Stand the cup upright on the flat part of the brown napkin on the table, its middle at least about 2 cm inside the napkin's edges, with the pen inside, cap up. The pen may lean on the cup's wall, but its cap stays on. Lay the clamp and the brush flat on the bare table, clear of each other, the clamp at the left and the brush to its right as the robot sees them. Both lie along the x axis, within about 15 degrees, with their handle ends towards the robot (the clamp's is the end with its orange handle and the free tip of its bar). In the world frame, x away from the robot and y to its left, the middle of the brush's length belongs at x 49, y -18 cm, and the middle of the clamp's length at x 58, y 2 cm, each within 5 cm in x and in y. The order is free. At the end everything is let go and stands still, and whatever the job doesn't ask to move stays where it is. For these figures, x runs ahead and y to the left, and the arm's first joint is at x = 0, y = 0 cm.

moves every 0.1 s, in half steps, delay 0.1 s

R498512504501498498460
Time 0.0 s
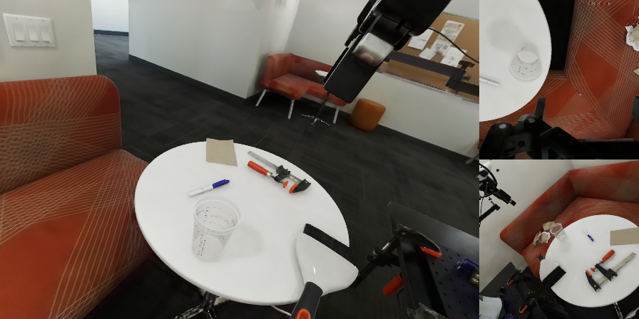C531 R523511301478598499465492407088e649409292

R494524508502494496460
R487558521503486493460
R480586533506478490468
R468624552509470484477
R461652564512462481486
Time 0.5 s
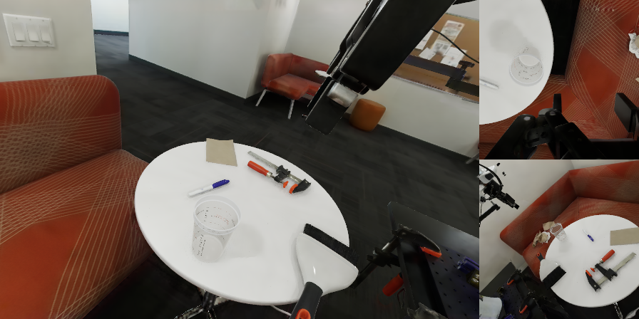C531 R522520304483598500472495404049e641410295

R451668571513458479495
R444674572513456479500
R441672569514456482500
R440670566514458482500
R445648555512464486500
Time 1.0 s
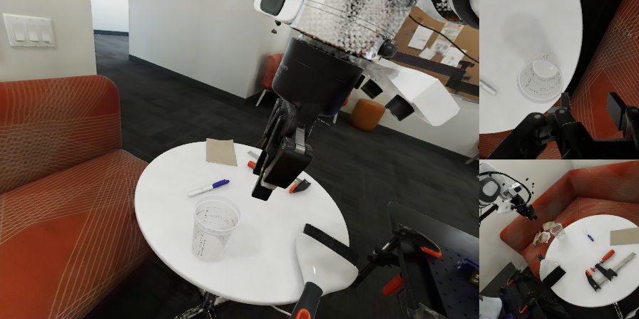C531 R518548314494600505494505400044e620416302

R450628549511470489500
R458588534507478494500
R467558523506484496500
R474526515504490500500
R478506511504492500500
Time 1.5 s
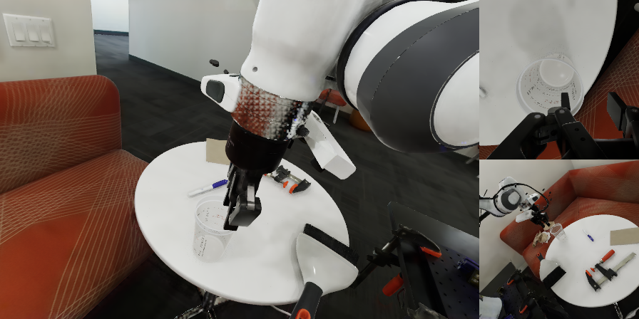C531 R514569320499600509509509401044e603427308

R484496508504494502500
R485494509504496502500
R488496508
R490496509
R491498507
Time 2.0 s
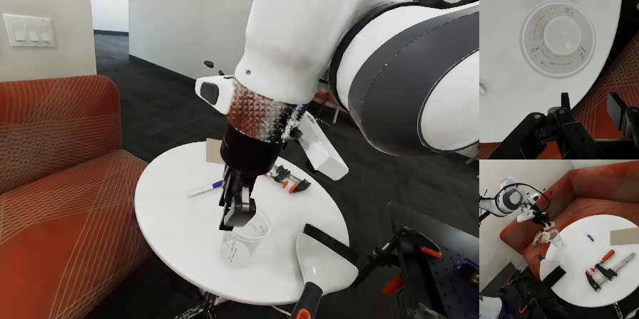C531 R512569321499600510510510401044e602428308

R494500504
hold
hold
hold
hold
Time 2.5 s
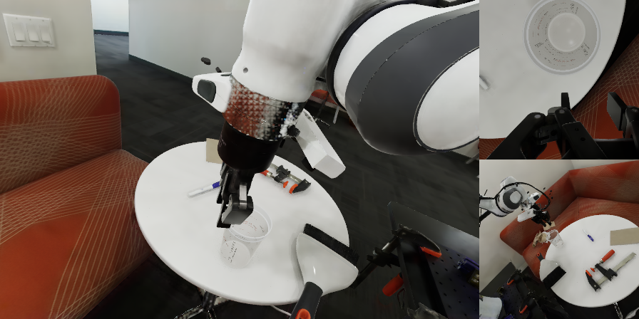C531 R511569321498599510511511401044e602428307

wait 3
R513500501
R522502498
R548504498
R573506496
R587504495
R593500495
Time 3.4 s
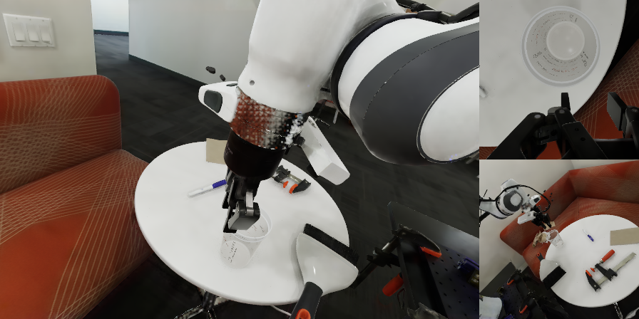C531 R516572321500599510512510401044e602428307

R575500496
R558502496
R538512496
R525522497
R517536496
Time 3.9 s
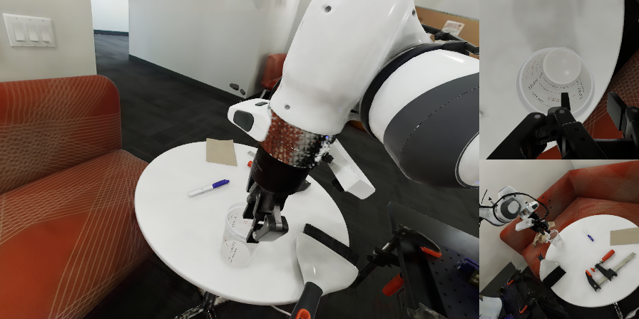C531 R525575321500599510513510401044e604426307

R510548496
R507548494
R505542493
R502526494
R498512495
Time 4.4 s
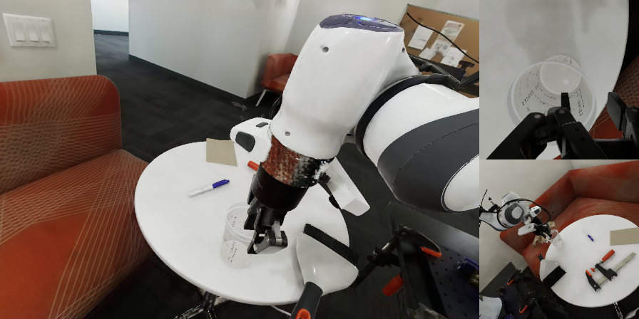C531 R527583321500599510513510401044e601429308

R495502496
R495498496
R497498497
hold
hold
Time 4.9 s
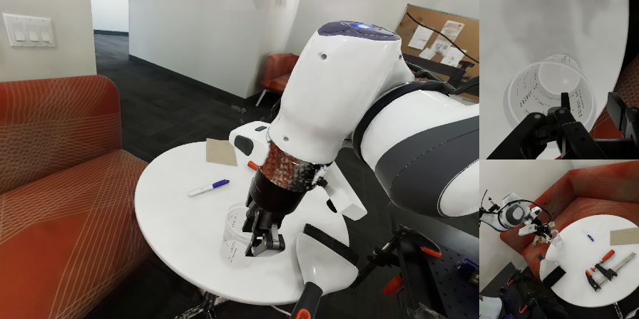C531 R527583321499599510512510401044e600430308

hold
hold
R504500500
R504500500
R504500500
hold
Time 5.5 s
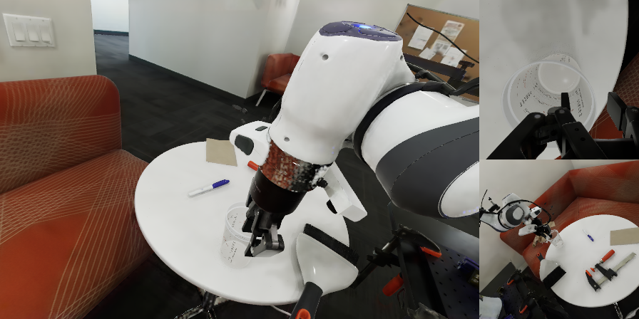C531 R527583321499599510511511401044e600430308

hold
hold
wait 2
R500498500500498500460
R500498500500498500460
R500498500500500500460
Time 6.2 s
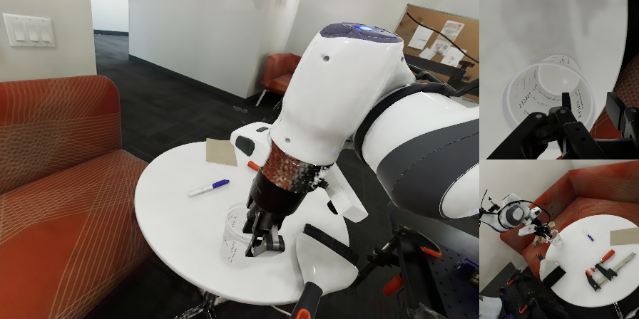C531 R527584321499599510511510401037e600430308

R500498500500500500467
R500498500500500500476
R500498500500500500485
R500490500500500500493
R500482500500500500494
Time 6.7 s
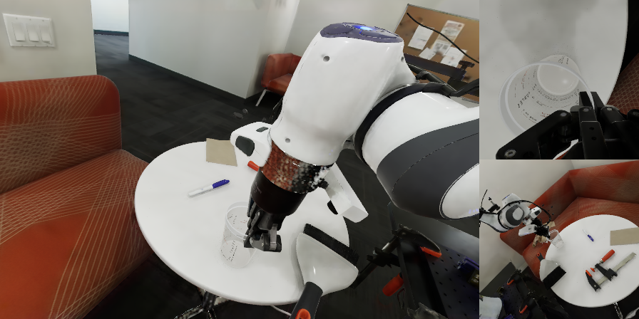C531 R527584321499599510511511401006e600430308

R498470514500500500494
R497458527
R496456561
R495456591
R489466625
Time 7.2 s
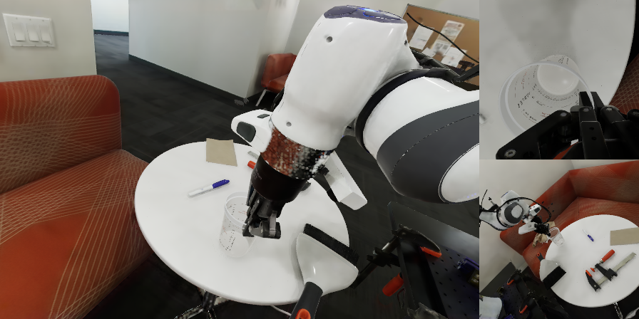C531 R525578327497599512511512401006e603428310

R481478646
R475490656495498496494
R469500658495498496494
R464510656493498495494
R460516654493500495494
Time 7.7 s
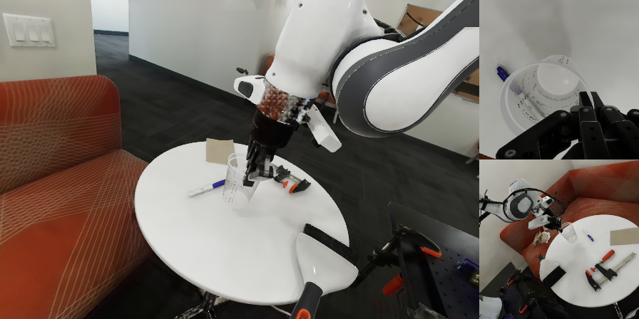C531 R524573355497599513511514402006e605429318

R456518653493500497494
R454520654493498497494
R451520655492498499494
R451520657492498499494
R450520659492500499494
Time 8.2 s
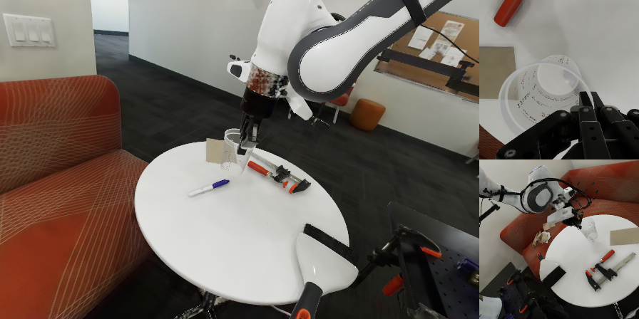C531 R520573388499599514511514402006e602439331

R449520661492500499494
R450526648491498501494
R450532637490498503494
R454542607490498503494
R458548580490500503494
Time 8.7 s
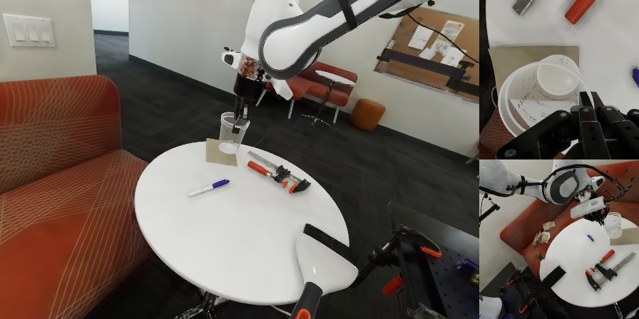C531 R516573414500599515511515402006e599450342

R466552546490500503494
R469550522490500503494
R475542507490498503494
R480534501490498503494
R485524500490500503494
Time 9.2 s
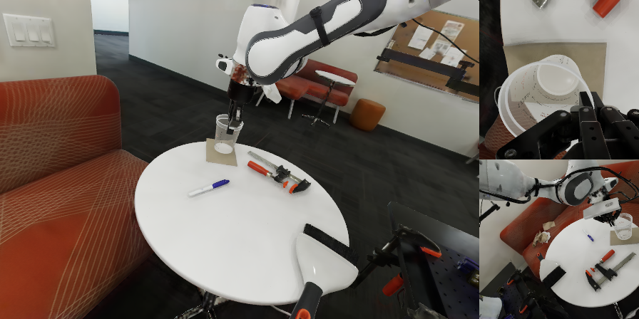C531 R513580422500599514511514402006e597462347

R487518499490500503494
R488514497490500503494
R489512495490500503494
R491512496490500503494
R491512496490500503494
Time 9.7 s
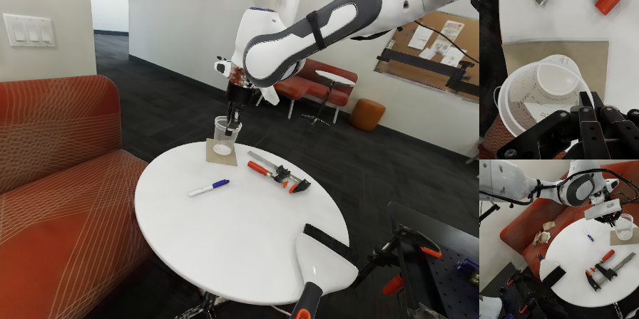C531 R512581422500599514511514402006e596464347

R492510499493500501494
R494508500
R496504500
hold
hold
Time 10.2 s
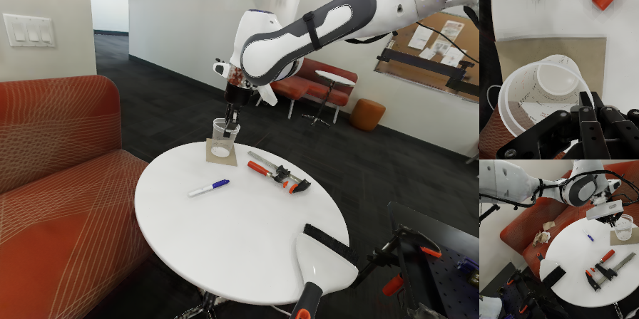C531 R511583422499599510511510401006e596466348

hold
hold
hold
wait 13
R503498499500500500540
R503498499500500500540
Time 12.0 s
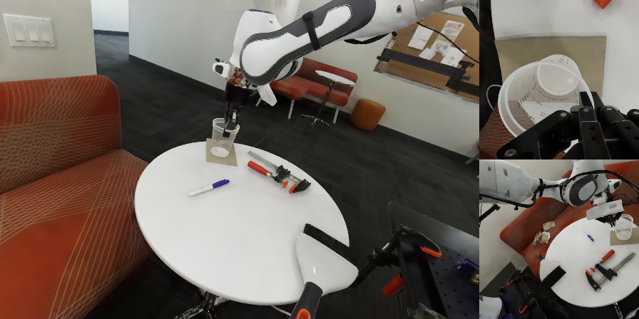C531 R511583422499600510511510401006e596466348

R503490499500500500540
R502482501502500501540
R502464496501498503534
R503450493498494504525
R505448472495484511517
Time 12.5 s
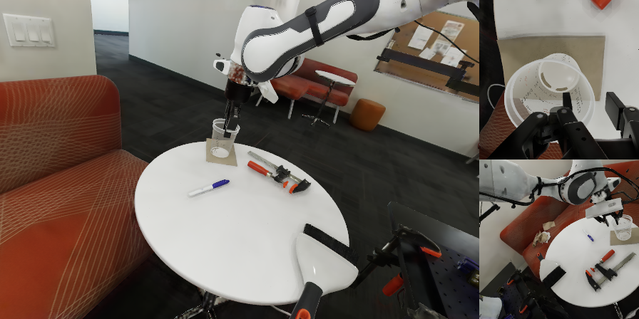C531 R511580422499599510511510401045e597464348

R507452451492474520508
R512478418484458534500
R519502395478446543500
R527530377469436548500
R530544370466430551500
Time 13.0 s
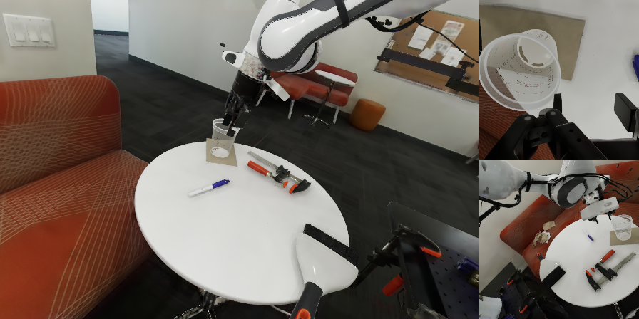C531 R512576407480598496536504407058e607454351

R524554384468436547500
R512560403470444542500
R495562438477460534500
R482564460482474527500
R475552483490486520500
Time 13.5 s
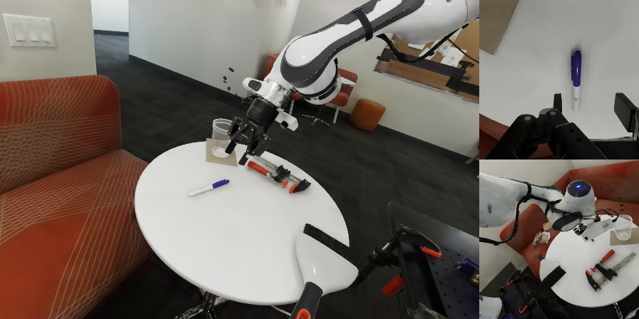C531 R519585389469590471565498424058e620455361

R472536499494494515500
R471518514497500512500
R469506522500502511500
R472500525500504511500
R472500525500504511500
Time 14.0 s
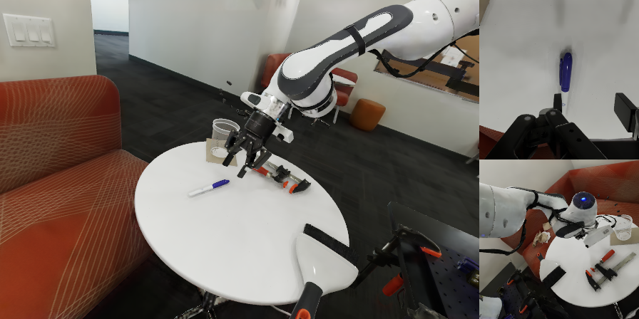C531 R519591384468588465569497428058e621461364

R475500524501504509500
R475502524499504508500
R479504519499504508500
R486504514500504506500
R491504507
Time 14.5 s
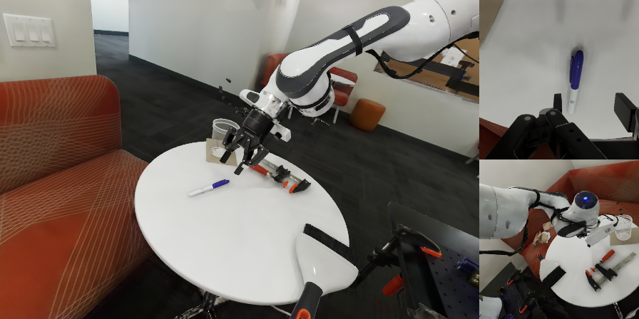C531 R516591387465587466569499427058e621462365

R497502501
hold
R499496497
R501496498
R503496499
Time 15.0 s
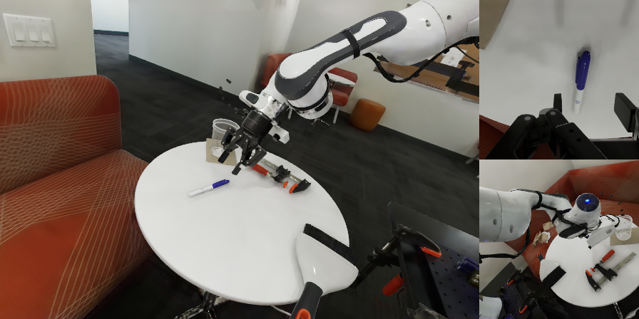C531 R515591388463586466568500426058e622464366

R504498500
R504498500
R504498500
R504498500
R504498500
R504498500
R504498500
R504498500
R504500500
R505500498
R505502498
R505502498
hold
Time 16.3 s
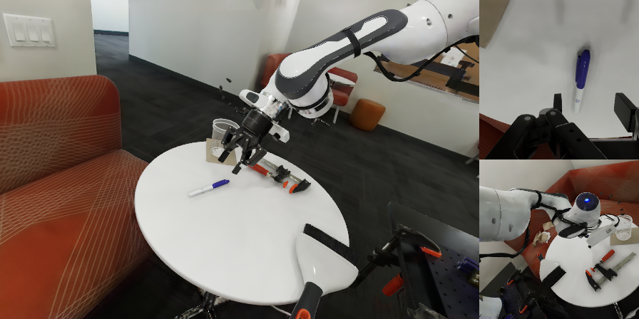C531 R515591388463587466568500427058e622464366

hold
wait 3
R498510499
R498520499
R498540499500498500500
R496558500
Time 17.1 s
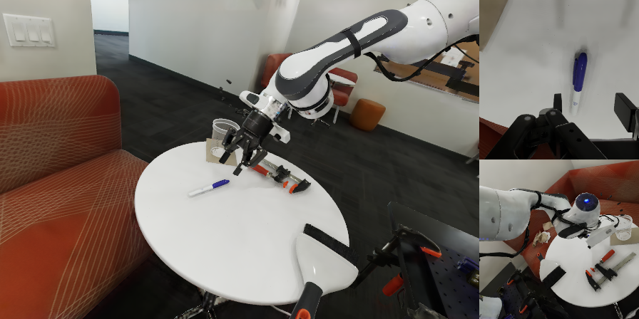C531 R516592387464587466568500427058e621464365

R491564501
R488564504
R484554507
R483544510
R483534510
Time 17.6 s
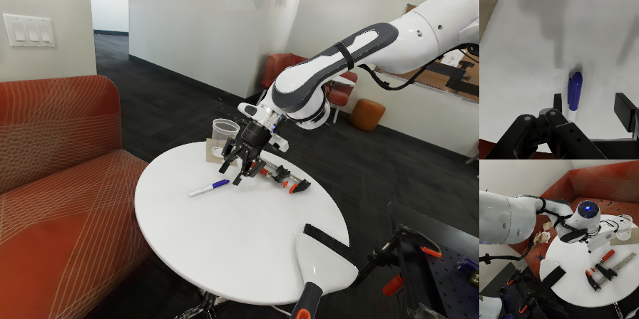C531 R518600386465587466568499427058e619467366

R483528510
R483522510
R484520508
R485518509
R485518509
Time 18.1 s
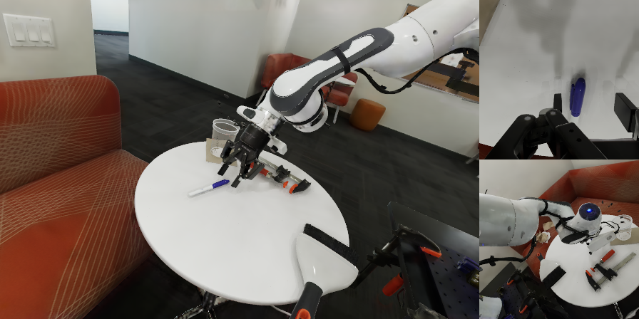C531 R517601386465587466568499427058e619469366

R486518507
R489516506
R491512505
R492506503
R494500500
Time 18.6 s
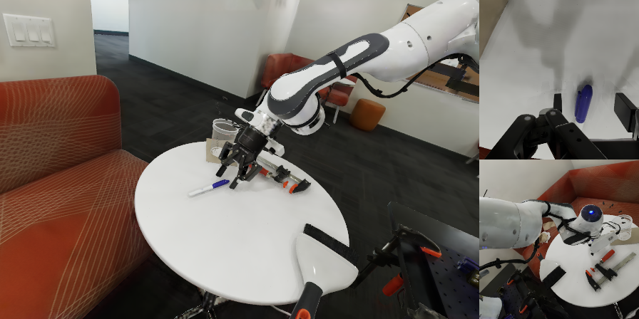C531 R516604387464587466569500427058e618472367

R494494498
R497492497
R501494498
R504496500
R507496499
